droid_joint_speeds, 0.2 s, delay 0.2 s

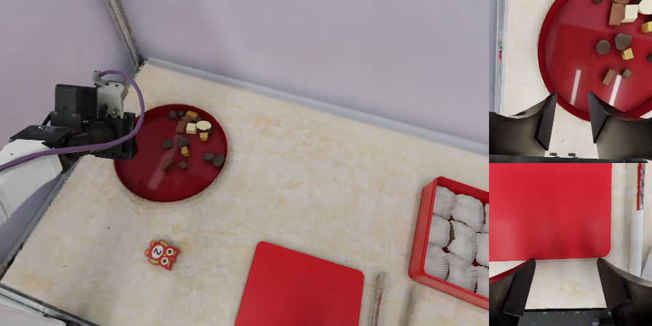R joints 74 67 24 -33 42 67, 134 -159 28, 67 0 -74, 1 -100 1, 89. L joints 12 96 69 -24 2 2, 414 393 114, 61 10 -79, 17 -98 0, 45. Camera 152 1 750, 43 15 -89, 33 -94 0

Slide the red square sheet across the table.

[-0.40, 0.11, 0.02, 0.41, -0.20, -0.56, 0.00, -0.26, -0.25, -0.26, 0.25, -0.06, -0.03, 0.49]
